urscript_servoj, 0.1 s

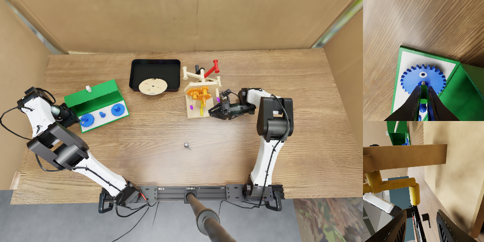R joints -3 135 83 -62 -74 -23, 364 -105 50, -6 96 -26, -1 -26 -97, 33. L joints 43 128 109 -71 7 -85, 329 532 73, 8 -10 -99, 80 61 0, 9. Camera 33 34 893, 33 1 -94, -1 -100 -1
servoj([-0.0514, 2.3534, 1.4425, -1.0853, -1.2942, -0.4048]) # right
rq_move(161) # right
servoj([0.7545, 2.2409, 1.8990, -1.2468, 0.1245, -1.4882]) # left
rq_move(229) # left

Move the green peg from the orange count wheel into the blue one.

rq_move(158) # right
servoj([0.7536, 2.2452, 1.8779, -1.2275, 0.1294, -1.4783]) # left
rq_move(247) # left
